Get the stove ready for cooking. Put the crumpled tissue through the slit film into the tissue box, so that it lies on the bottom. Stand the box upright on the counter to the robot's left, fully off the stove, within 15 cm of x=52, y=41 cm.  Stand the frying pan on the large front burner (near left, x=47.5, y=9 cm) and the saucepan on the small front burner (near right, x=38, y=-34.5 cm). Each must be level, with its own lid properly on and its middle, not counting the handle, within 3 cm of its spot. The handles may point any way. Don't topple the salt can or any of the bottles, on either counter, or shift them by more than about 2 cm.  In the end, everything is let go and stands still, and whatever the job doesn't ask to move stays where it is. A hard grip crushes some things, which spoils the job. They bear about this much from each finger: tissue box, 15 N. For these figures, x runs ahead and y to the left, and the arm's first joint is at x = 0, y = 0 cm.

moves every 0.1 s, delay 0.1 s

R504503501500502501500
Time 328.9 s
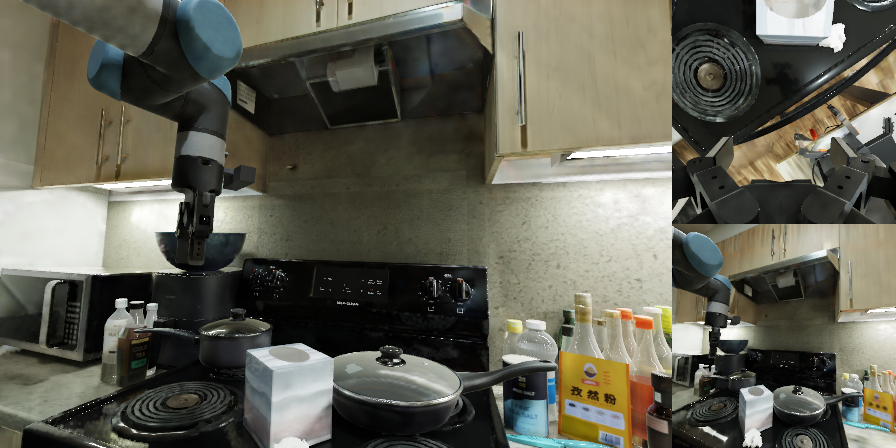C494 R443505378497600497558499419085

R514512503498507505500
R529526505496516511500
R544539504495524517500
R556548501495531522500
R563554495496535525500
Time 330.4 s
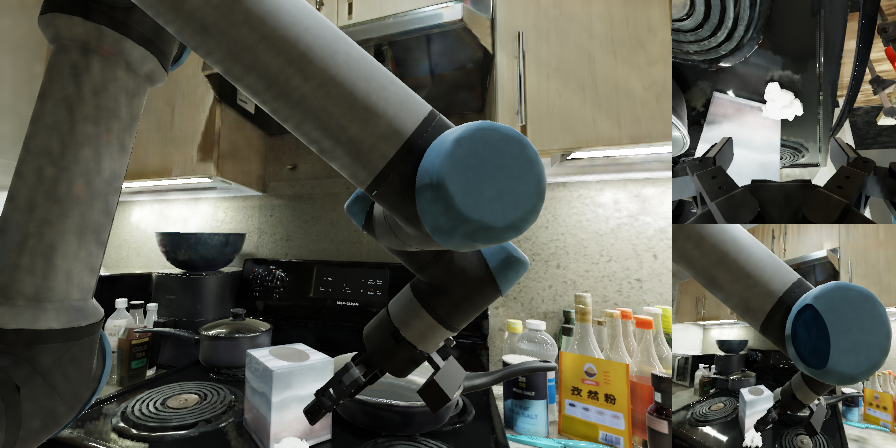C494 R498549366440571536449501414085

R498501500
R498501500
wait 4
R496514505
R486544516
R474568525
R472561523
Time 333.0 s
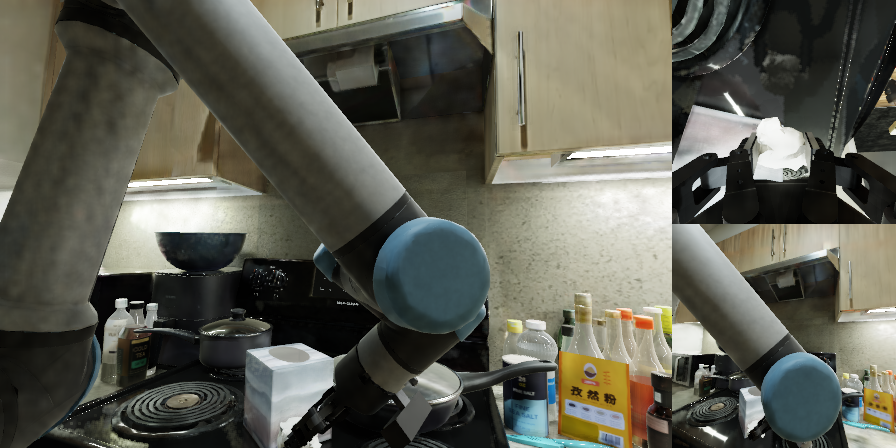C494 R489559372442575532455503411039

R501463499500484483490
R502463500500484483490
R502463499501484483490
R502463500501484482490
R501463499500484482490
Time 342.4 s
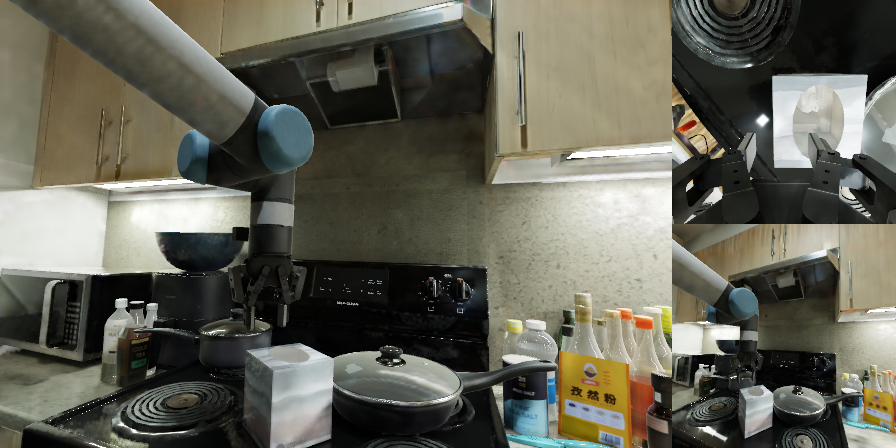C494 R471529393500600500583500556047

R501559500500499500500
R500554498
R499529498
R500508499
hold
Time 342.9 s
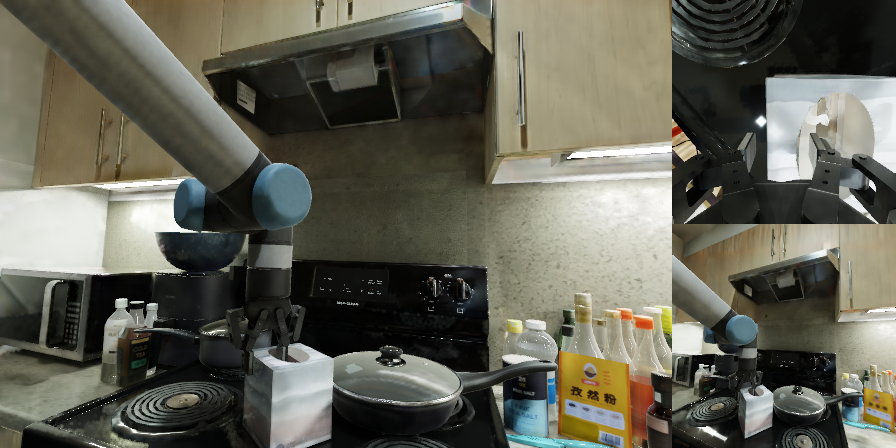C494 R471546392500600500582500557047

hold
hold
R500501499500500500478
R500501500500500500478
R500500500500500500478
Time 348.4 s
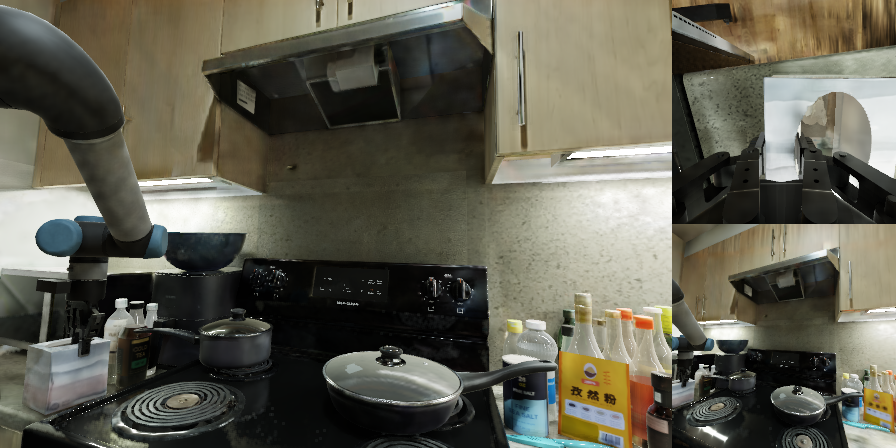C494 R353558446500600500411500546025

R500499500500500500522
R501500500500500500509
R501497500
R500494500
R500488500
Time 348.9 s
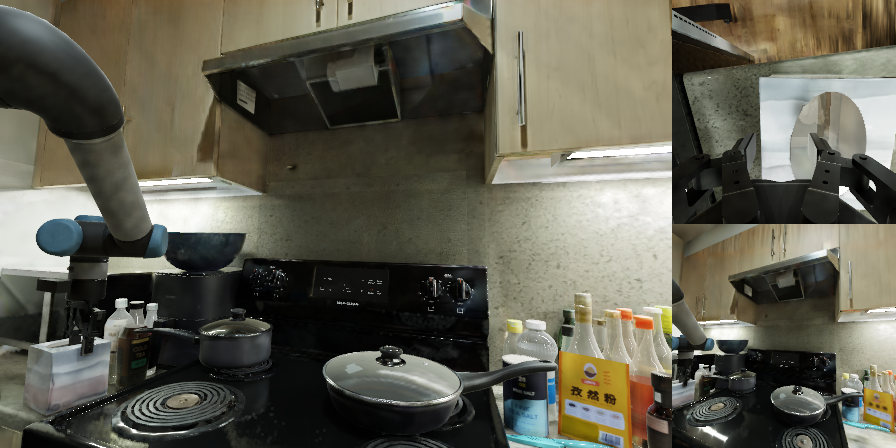C494 R353557446500600500411500546047

R500484500
R500476501
R500471501
R500463501
R500459500
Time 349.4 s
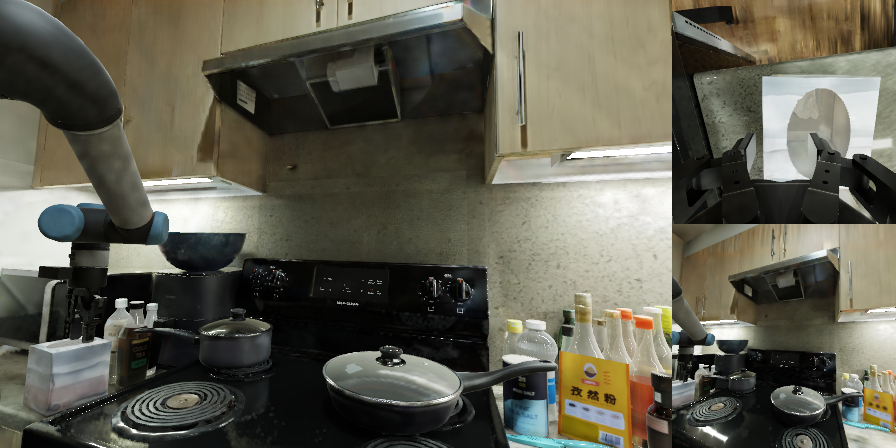C494 R353548446500600499411500546047

R510457493
R519459486
R527460481
R527461481
R527461480500500500538
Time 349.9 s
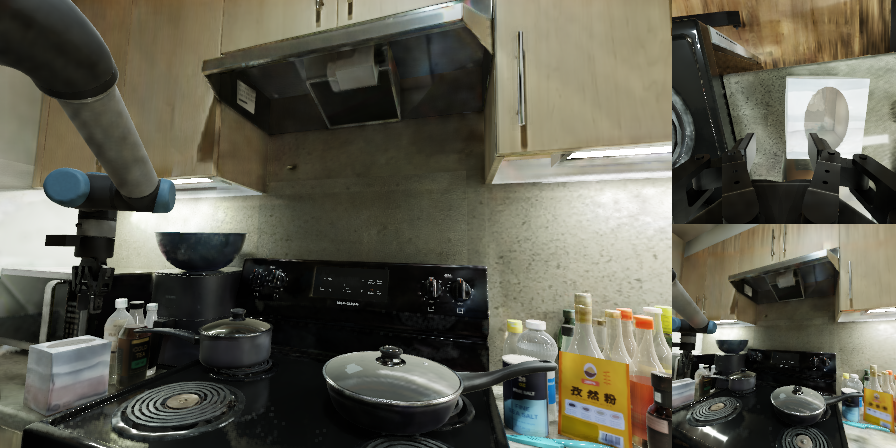C494 R361530440500600500411500546047

R527462480500500500538
R518476487500500500537
R509489495500500500524
R501499499500500500511
hold
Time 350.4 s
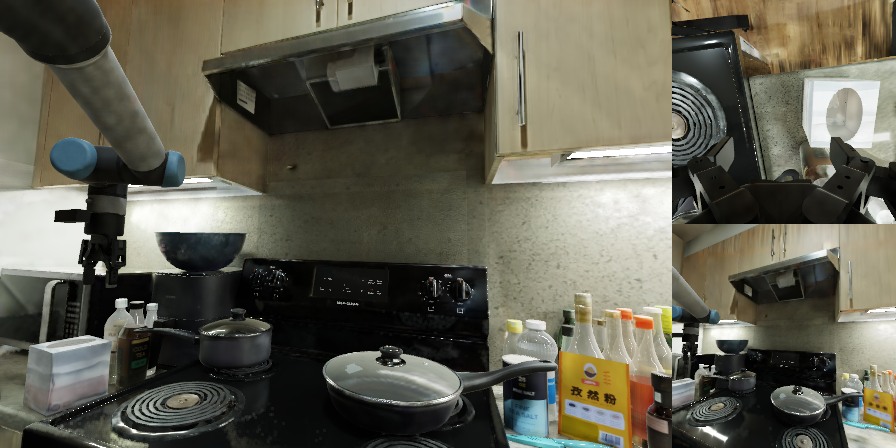C494 R368520436500600500411500546084

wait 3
R506500504500501500500
R520500515498504500500
R543501529496508501500
R568504543494512502500
R594506551493515504500
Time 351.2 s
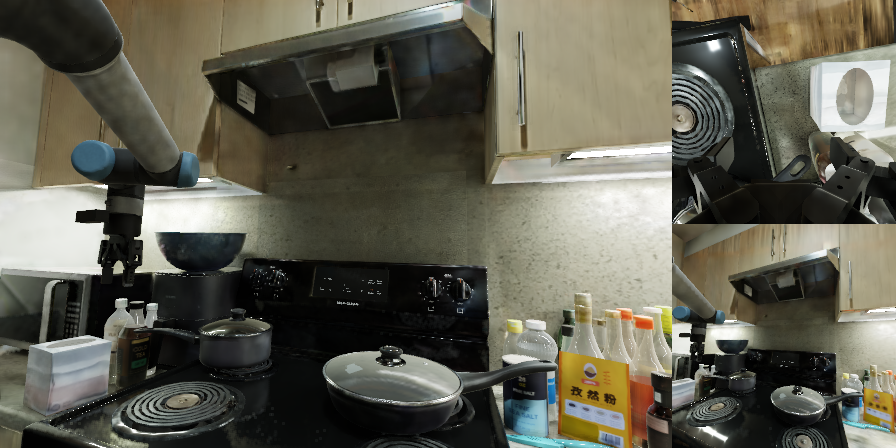C494 R378520442499600497414501552084

R617508553492518505500
R640510548491520506500
R659514537490523507500
R606511520494515505500
R613512508494516506500
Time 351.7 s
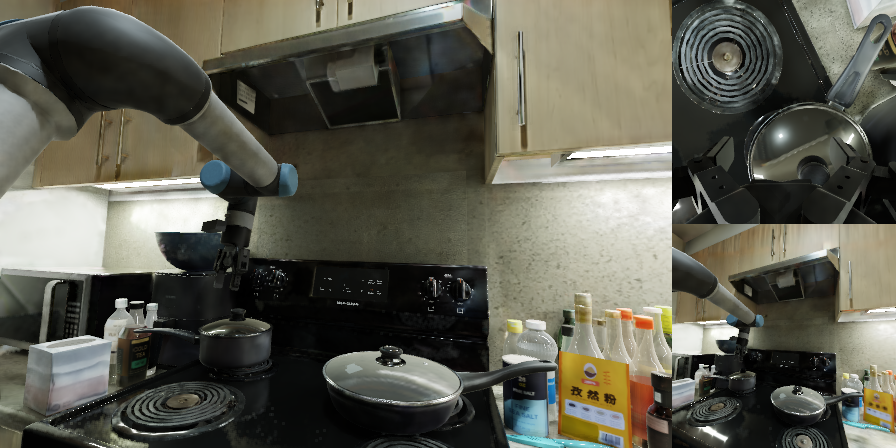C494 R441524465487598485436503577084

R634514496494518508500
R618513496495516507500
R617515482497516508500
R631517466497519509500
R615514469497517508500
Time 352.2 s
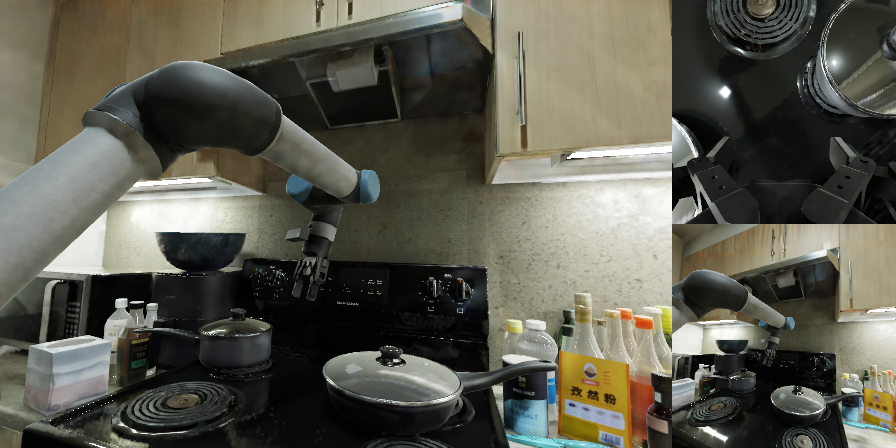C494 R488528462474595483454503589084

R604516459498516508500
R608517446499517509500
R595516452499514507500
R580515450499513506500
R576515444500513507500
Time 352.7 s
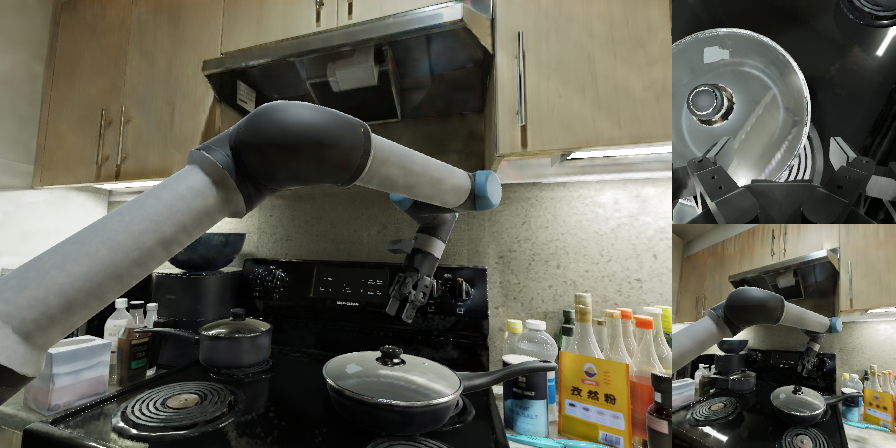C494 R538534441459590489478502598084

R590518429500516508500
R563515443501512506500
R537511464500507504500
R515507484500503502500
R504504497
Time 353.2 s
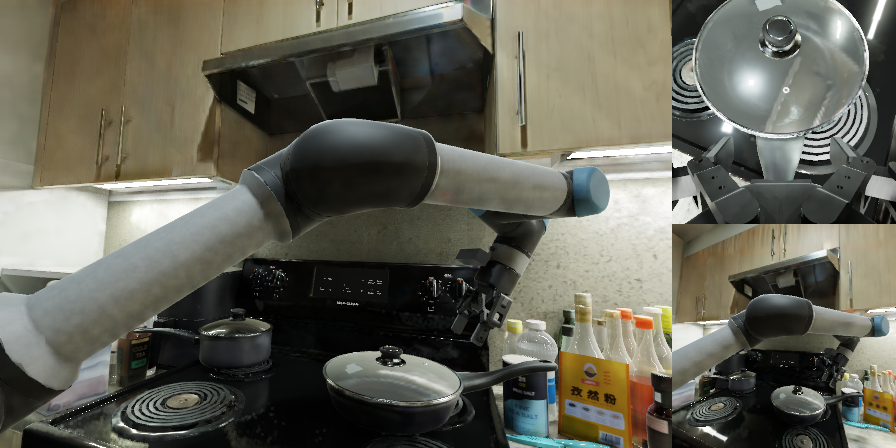C494 R566539419450587498495500600084

R500504500
hold
R500503501
hold
hold
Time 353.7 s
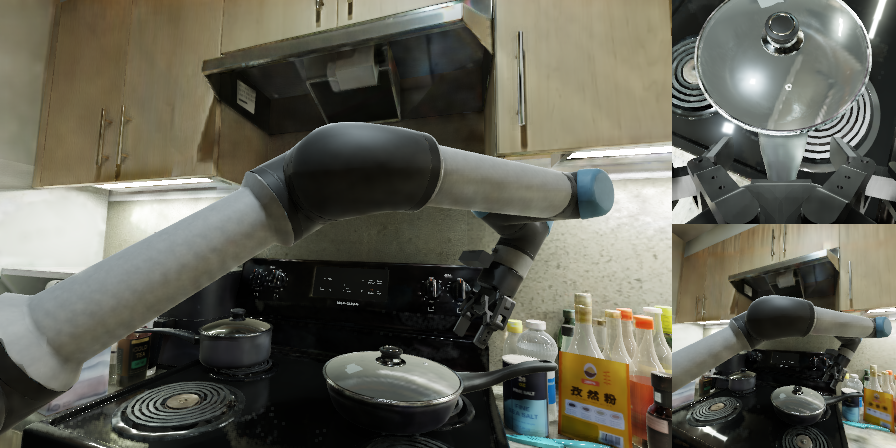C494 R566539419450587498496500600084

hold
R501517501
R501551501
R500581500500501500500
R497575499
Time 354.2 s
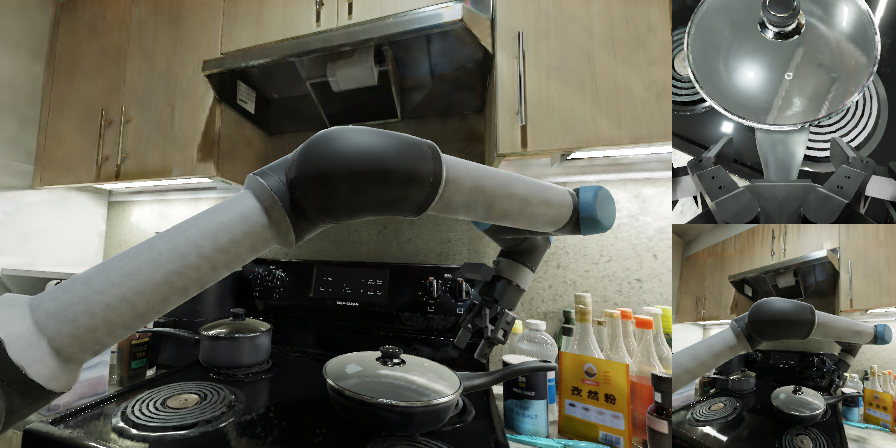C494 R567554419450587498496500600084

R497541499
R499512499
hold
hold
hold
R500501500500500500460
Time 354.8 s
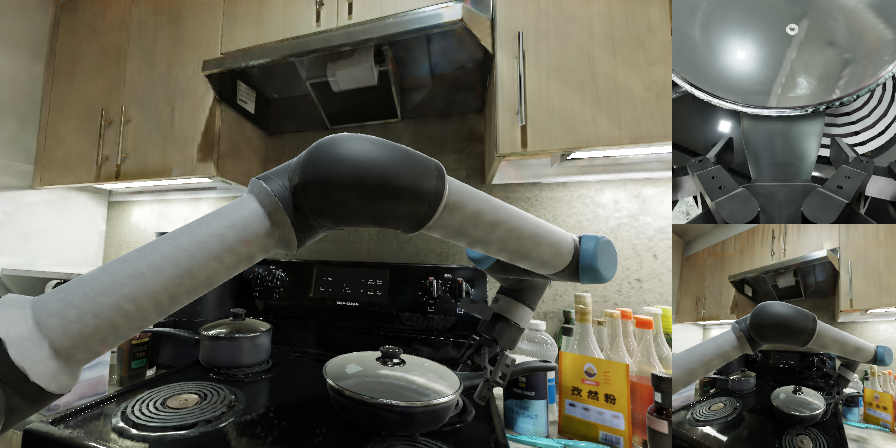C494 R566564419450587498496500600084

R500501500500500500460
R500500500500500500460
R500500500500500500460
R494491494500500507460
R489482488500500514460
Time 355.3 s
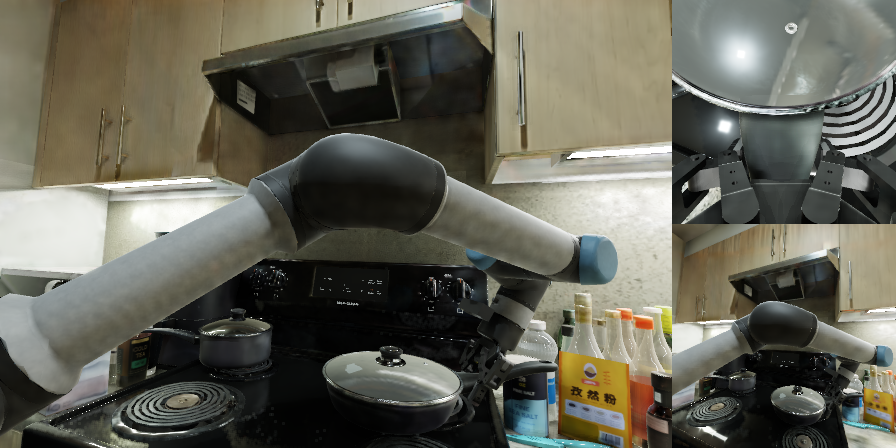C494 R565564418449586498496500600052

R491473490500500512460
R497470496500501505490
R489466496500509500490
R478460491500517500490
R471455487501523500490
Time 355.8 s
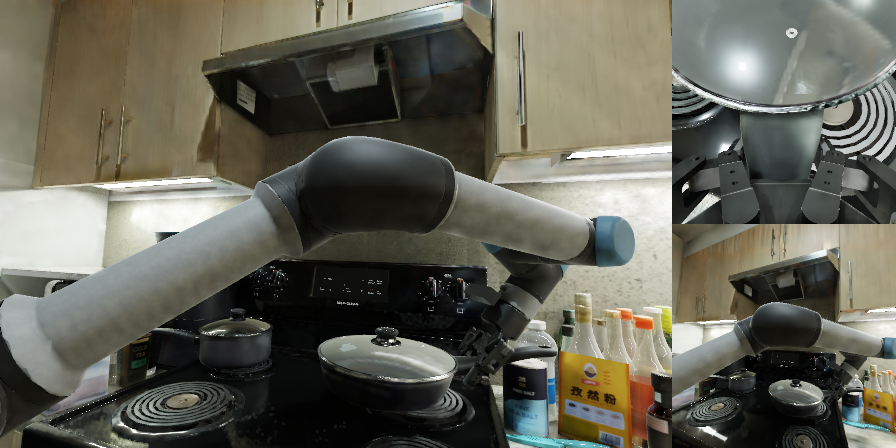C494 R559553414439579503506501600052

R472454488501524499490
R472455488501524499490
R472455488500523499490
R483468492501514499490
R493482497501506499490
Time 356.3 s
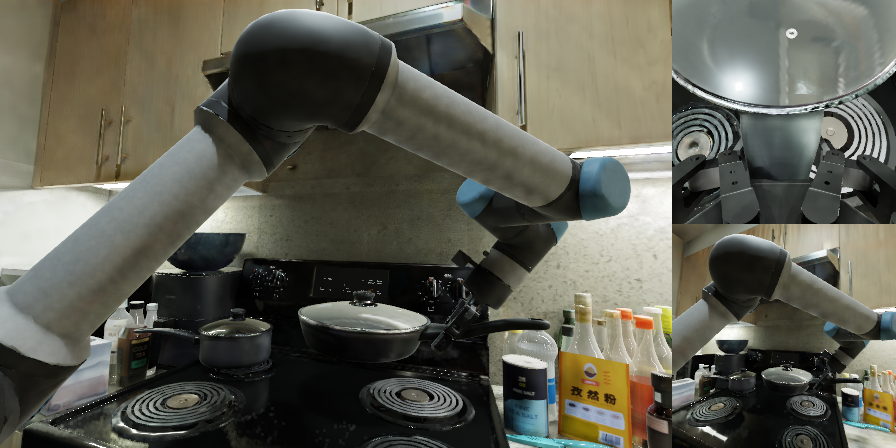C494 R548538409443579522537501593052

R500493501
R500493500
R500493500
R500493500
R500495501
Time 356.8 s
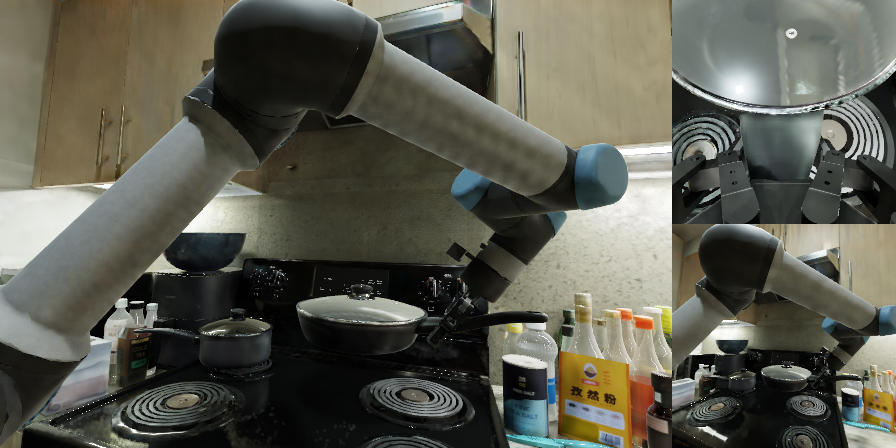C494 R547535408444579524540500592052

R500497501
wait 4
R498498499
R491494497499502499490
R480489494499504499490
R468485491499505499490
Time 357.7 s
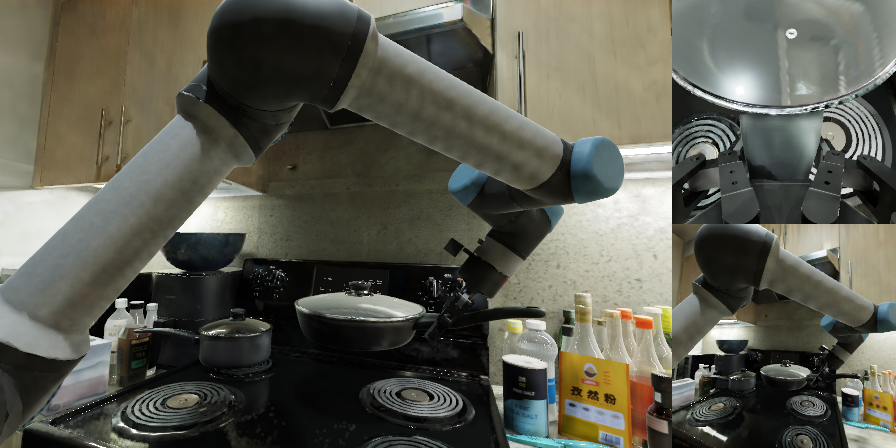C494 R545533408445580525541500591052

R457482489499506499490
R447482486499507499490
R438484483499509499490
R431488481499509499490
R426492479499510498490
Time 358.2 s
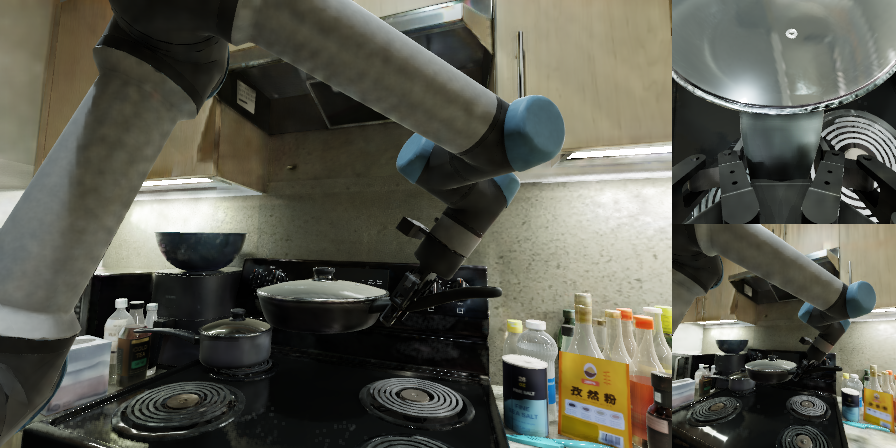C494 R523525401449581529551501586052

R423498478500510498490
R422505478500510499490
R424512478500509500490
R428517479500509500490
R433520481500508499490
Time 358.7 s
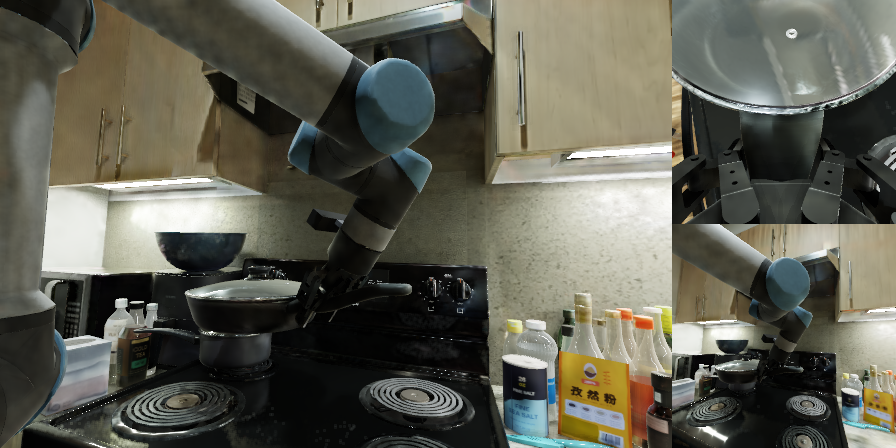C494 R488526390456582536564500577052

R442521484500507499490
R453520487500506500490
R465517491500505500490
R479512494500503500490
R491506498
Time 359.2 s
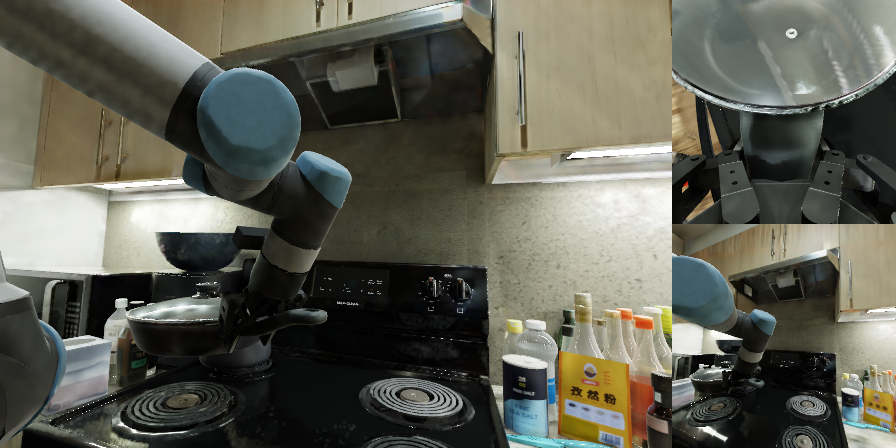C494 R464535383461583540571500570052

R498503500
hold
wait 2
R500505502
R499515506
R497528511
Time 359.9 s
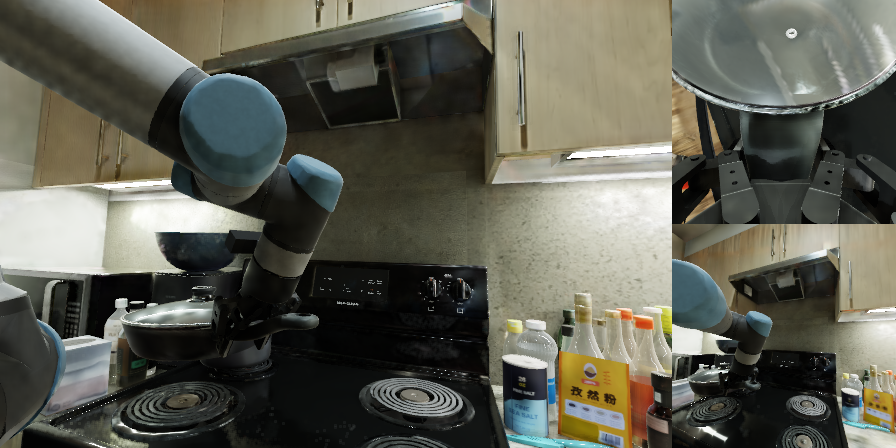C494 R464537384461583540571499570052

R493541515
R488547517
R482550517
R478547515
R476542512
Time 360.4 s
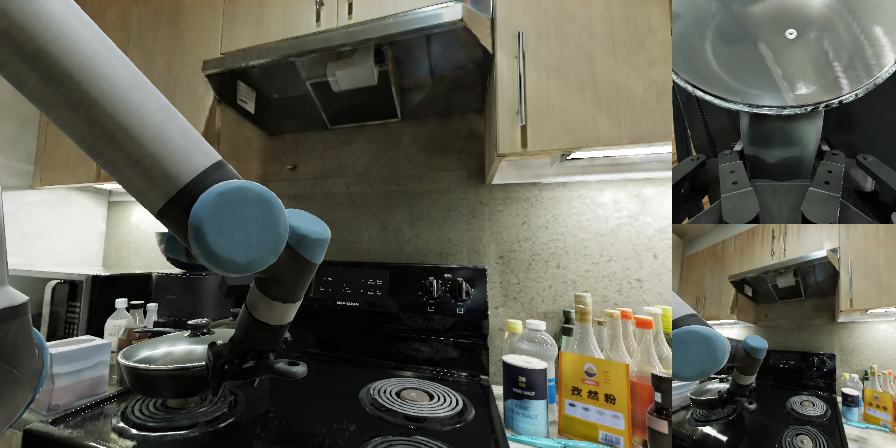C494 R459554390461583541572499570052

R479532508
R485520504
R492509501
R497504500
R498502500
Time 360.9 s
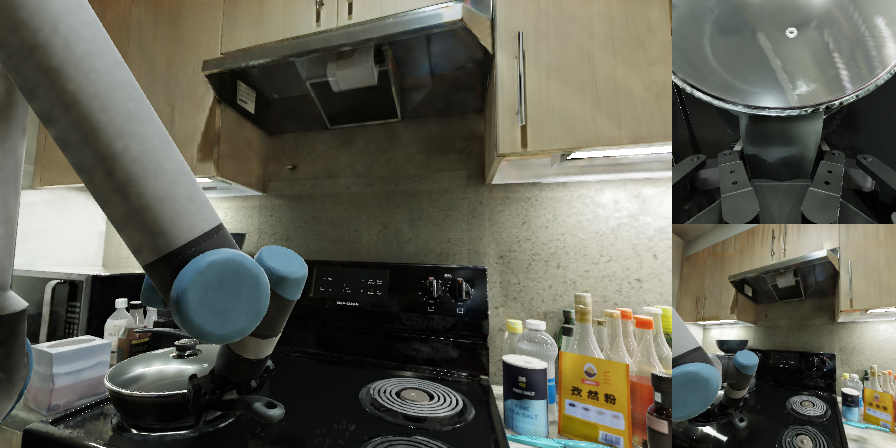C494 R453565393461583541572499570052

R499502499
R499502499
R499502499
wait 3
R499500500500500500533
R500500500500500500533
R500500500500500500533
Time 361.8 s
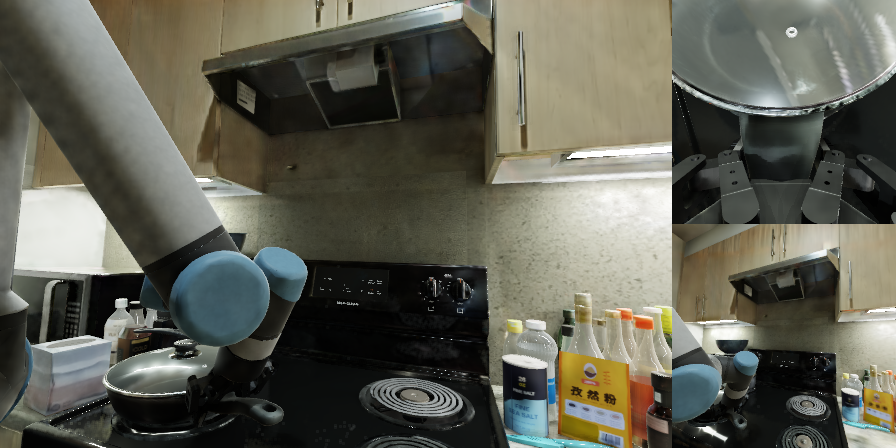C494 R452565393461583540572500570055

R500500500500500500526
R504488496500500500513
R508475492
R514456487
R516446484
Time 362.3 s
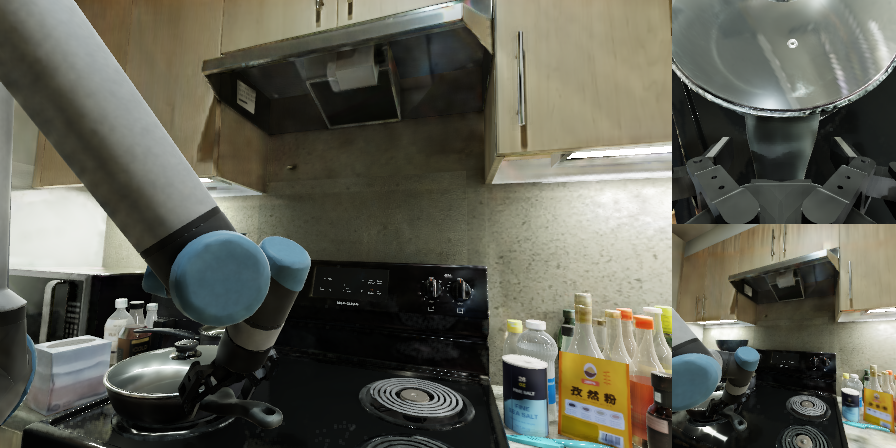C494 R454558391460582540571500570085

R509453495500509500500
R499468507500517500500
R492480516500523500500
R492480515501523499500
R491480515501524500500
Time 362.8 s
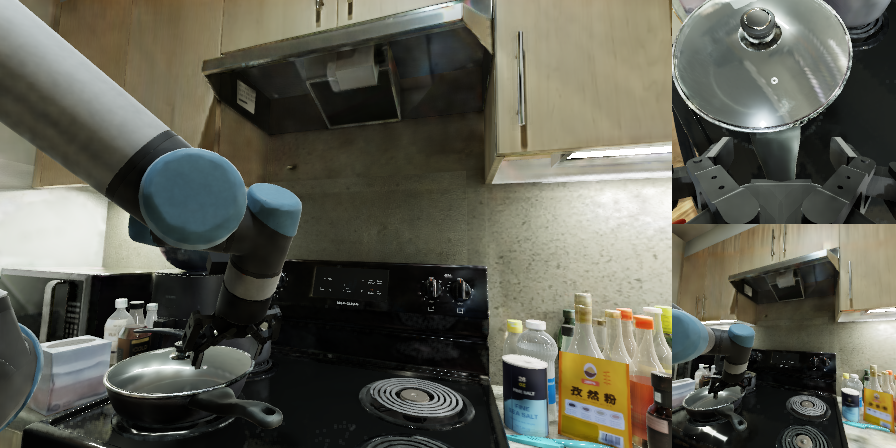C494 R455543392469583548584500554085

R491479515501523500500
R491480515500523500500
R491480515500523500500
R491481514500523500500
R491480514500523500500
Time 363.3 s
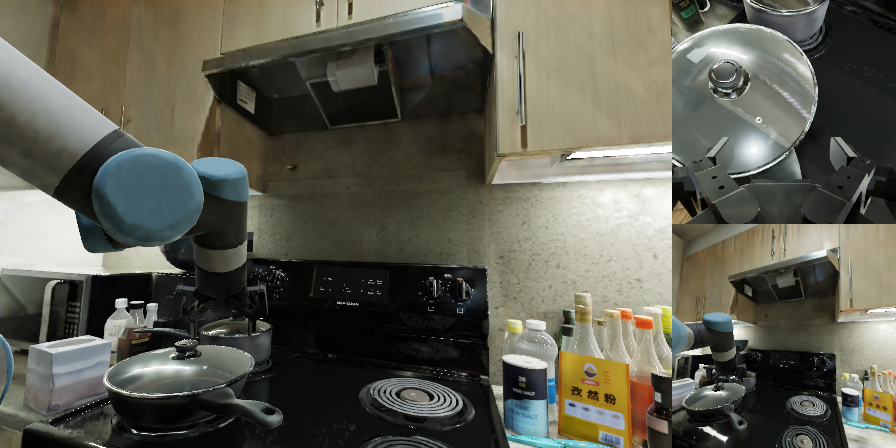C494 R451534399489582556598499520085

R491481514500523500500
R491480515501523500500
R491480515501523500500
R491480515501523500500
R491480515500523500500
